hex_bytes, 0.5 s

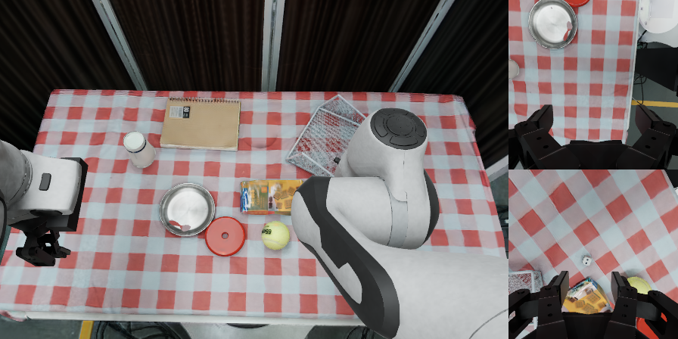R 177 729 229, -1 100 -1, -60 -1 -80, 45. L -298 585 158, 0 100 1, 1 1 -100, 85. Camera 896, 0 92 40, 100 0 0

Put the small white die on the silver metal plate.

7467A1B1780680AAA0869800800800800800800003
